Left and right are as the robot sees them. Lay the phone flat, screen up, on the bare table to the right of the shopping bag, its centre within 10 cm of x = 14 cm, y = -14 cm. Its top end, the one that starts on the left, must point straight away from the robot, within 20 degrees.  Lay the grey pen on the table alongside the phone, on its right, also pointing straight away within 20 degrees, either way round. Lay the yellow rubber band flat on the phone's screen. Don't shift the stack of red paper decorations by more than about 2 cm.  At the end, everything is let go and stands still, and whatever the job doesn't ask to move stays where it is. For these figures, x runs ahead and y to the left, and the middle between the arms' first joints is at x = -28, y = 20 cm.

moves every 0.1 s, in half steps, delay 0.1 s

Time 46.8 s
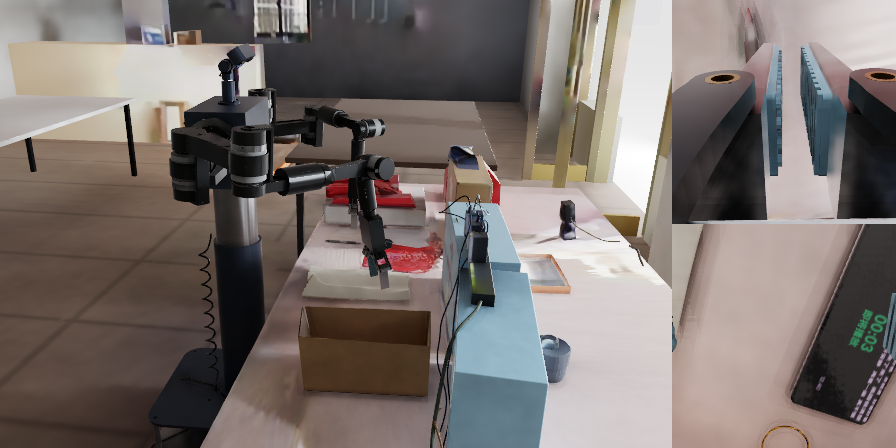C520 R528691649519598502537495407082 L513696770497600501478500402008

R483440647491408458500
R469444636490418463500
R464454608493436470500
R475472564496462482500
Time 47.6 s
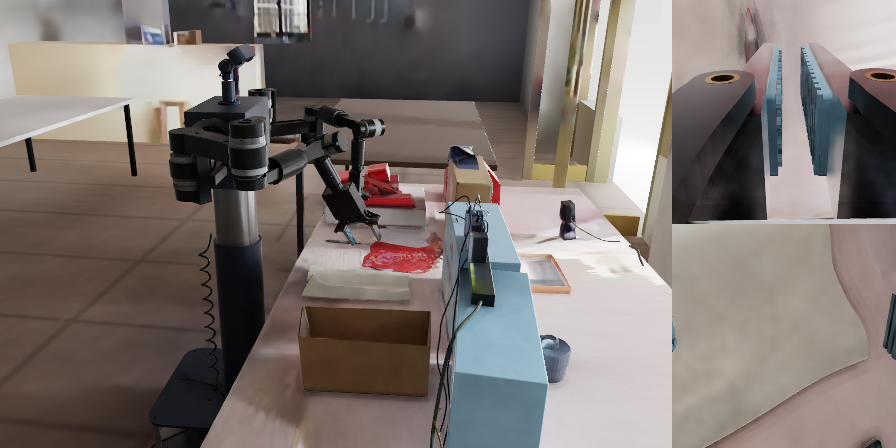C520 R521677684544587520585466459082 L513696770497600501478500402008

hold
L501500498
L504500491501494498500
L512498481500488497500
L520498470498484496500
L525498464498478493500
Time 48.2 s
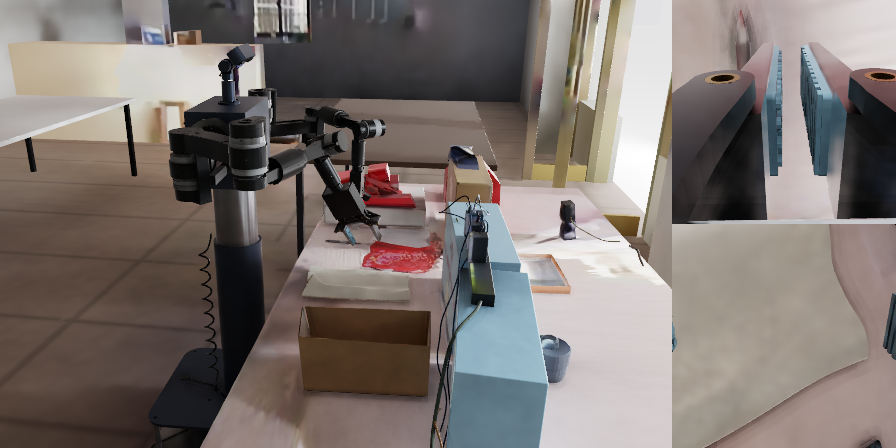C520 R521677684544587520585466459082 L514696768498600501485500401008

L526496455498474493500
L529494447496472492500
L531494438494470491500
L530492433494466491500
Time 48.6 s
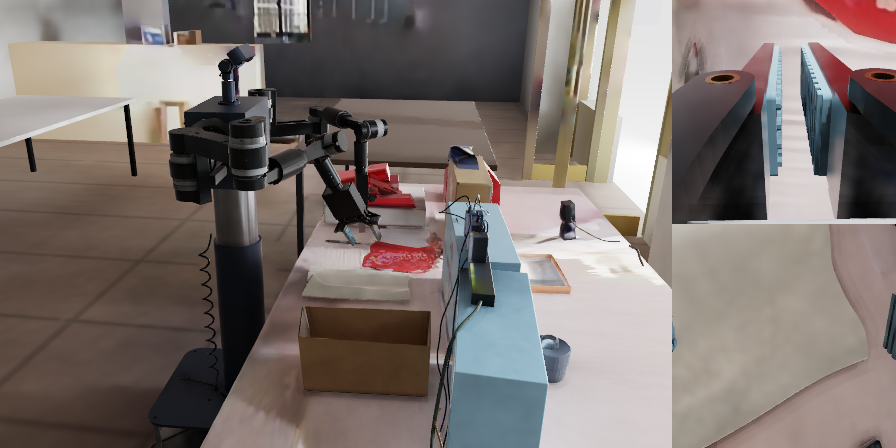C520 R521677684544587520585466459082 L520695758504600498507498400008

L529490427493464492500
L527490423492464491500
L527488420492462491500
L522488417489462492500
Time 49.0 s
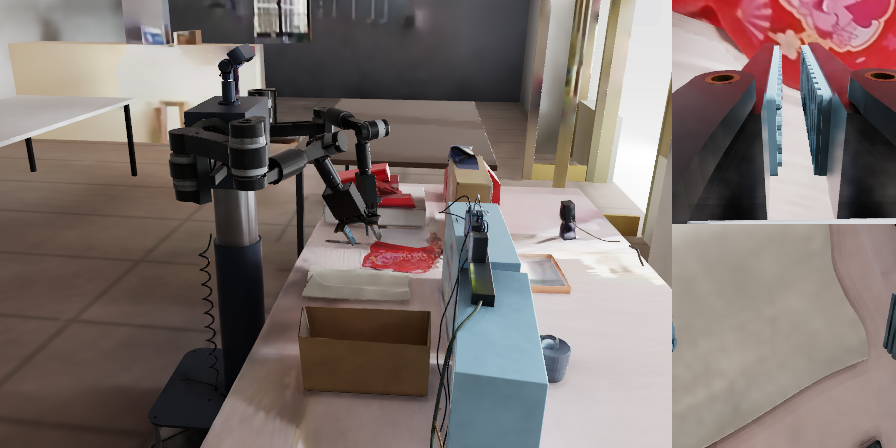C520 R521677685544587520585466459082 L527693742511599495535491407008

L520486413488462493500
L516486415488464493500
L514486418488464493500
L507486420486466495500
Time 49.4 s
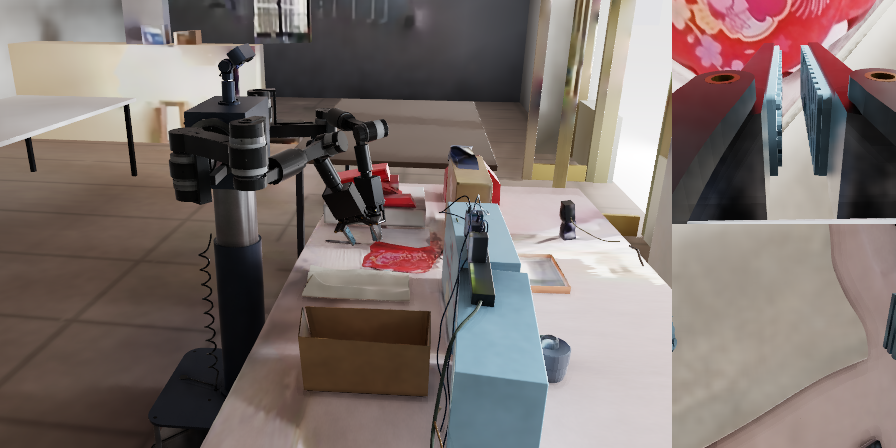C520 R521677685544587520585466459082 L531690724519598491561481423008

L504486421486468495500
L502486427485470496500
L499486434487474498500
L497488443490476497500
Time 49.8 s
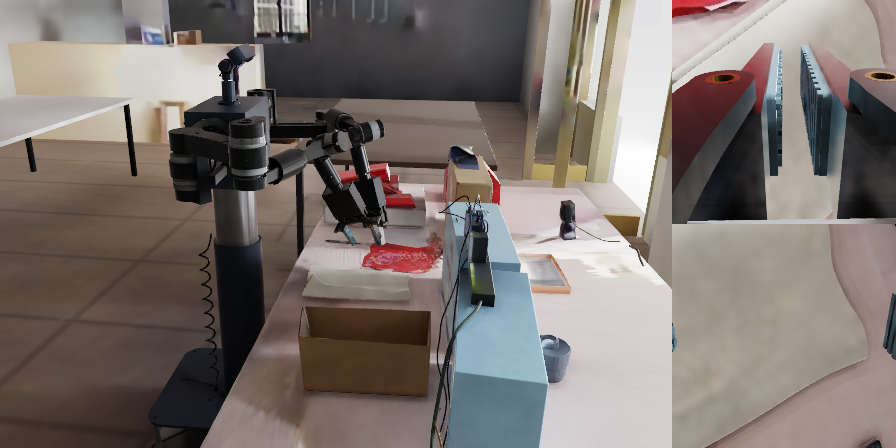C520 R521677684544587520585466459082 L532687707526596485579471446008

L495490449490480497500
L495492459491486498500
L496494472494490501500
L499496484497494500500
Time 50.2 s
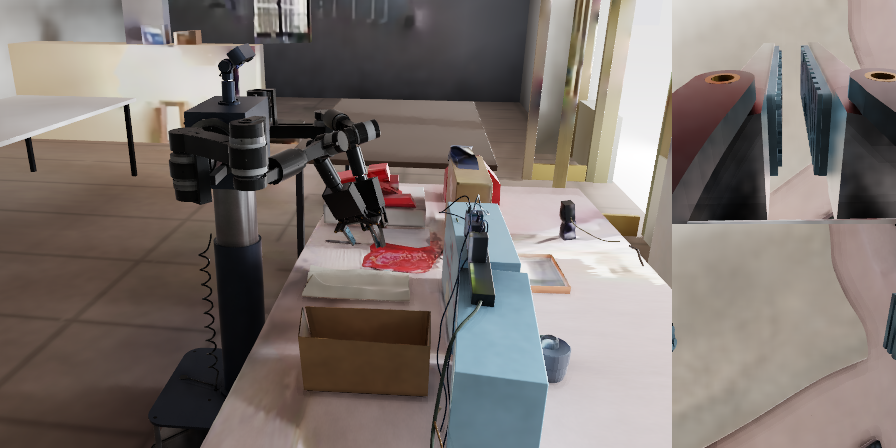C520 R521677684544587520585466459082 L532685699529594483584467457008

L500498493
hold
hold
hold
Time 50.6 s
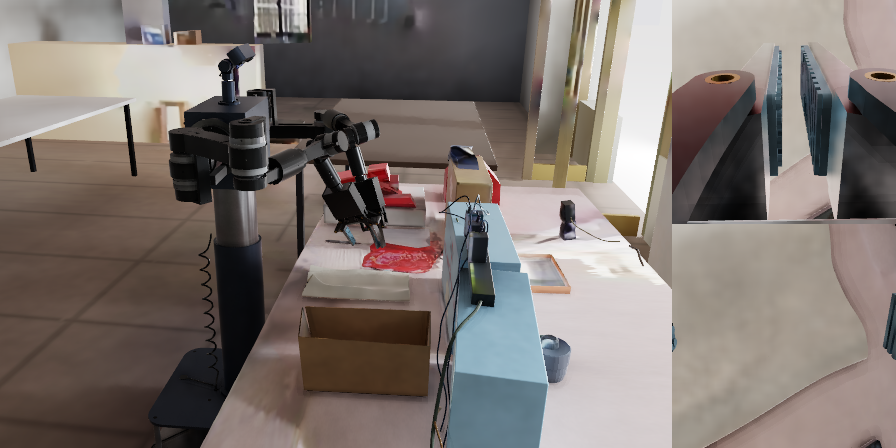C520 R521677684544587520585466459082 L532685697529594483585466459008

hold
L499500512500504500535
L499498524502510501535
L503496530504510501525
L501496528504510501506
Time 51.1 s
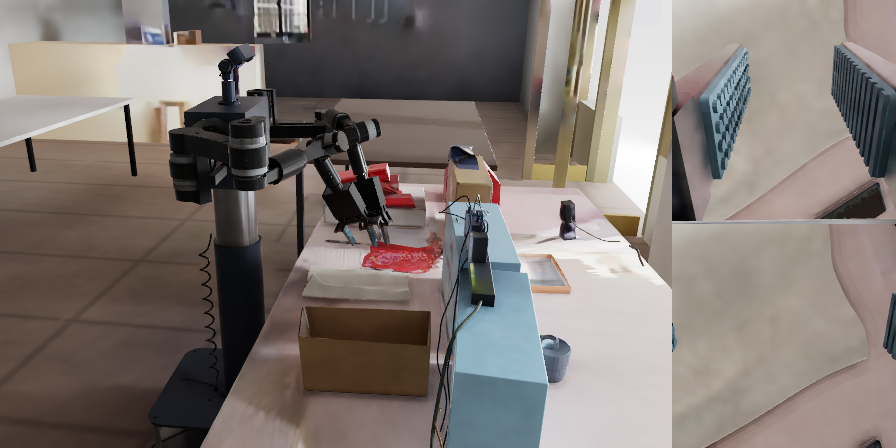C520 R521677684544587520585466459082 L532684701528594482583467454041

L501496528502512501500
L501496528502510501500
L501498518
L500498517502506501500
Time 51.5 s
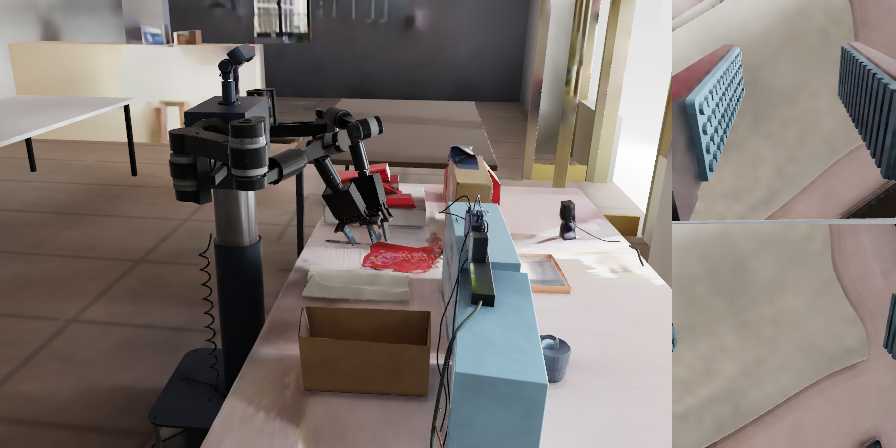C520 R521677684544587520585466459082 L532683706526595482580468448041

L496498525503512502500
L496500529503512502500
L497500528503510502500
L499498529504510501500
